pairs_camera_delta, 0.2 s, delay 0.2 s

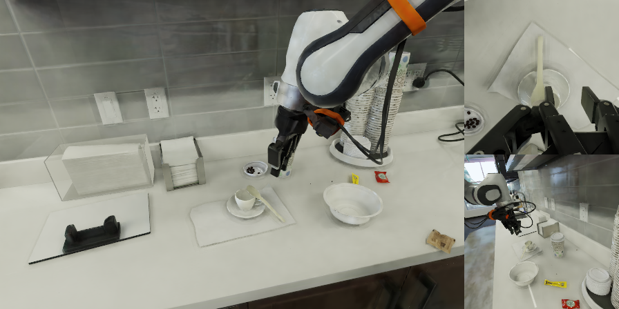R 117 34 631, -12 83 54, -58 38 -72, 36. Camera 527, -5 -88 -48

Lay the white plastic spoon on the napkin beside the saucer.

position x=-2 y=+5 z=+44 rotation rx=+3.9 ry=-4.9 rz=-0.7 grip=-1
